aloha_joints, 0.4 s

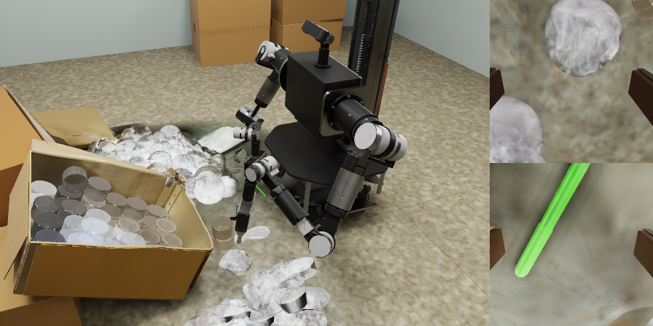R joints 116 -80 -141 -105 28 111 -71, 208 -194 38, 0 0 -100, 79 62 0, 74. L joints -120 -74 139 -118 -33 115 -32, 471 320 229, 12 -7 -99, -51 -86 0, 74. Camera 881 1466 1391, -29 -77 -56, -94 35 0
[-2.088, -1.298, 2.429, -2.063, -0.578, 2.007, -0.564, 0.99, 2.016, -1.394, -2.459, -1.824, 0.484, 1.941, -1.242, 1.00]

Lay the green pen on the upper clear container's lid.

[-2.088, -1.298, 2.429, -2.063, -0.578, 2.007, -0.564, 0.99, 2.011, -1.392, -2.457, -1.826, 0.483, 1.950, -1.235, 1.00]
